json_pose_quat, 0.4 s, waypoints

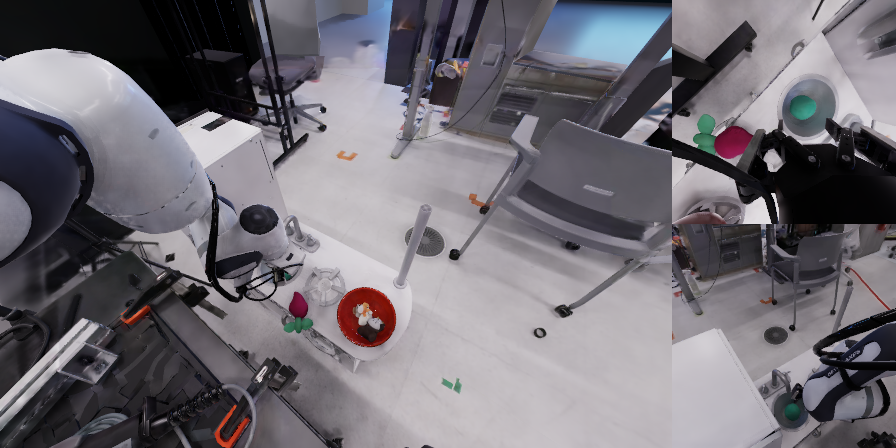R 553 157 63, 9 25 -96, 61 75 25, 75. Camera 393 -235 719, 48 41 -77, 61 -79 -5
{"arm": {"position": [0.553, 0.157, 0.063], "rotation": [0.001, -0.323, -0.937, -0.135], "gripper": 0.075}}

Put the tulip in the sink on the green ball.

{"arm": {"position": [0.530, 0.128, 0.097], "rotation": [0.011, -0.492, -0.860, -0.137], "gripper": 0.076}}
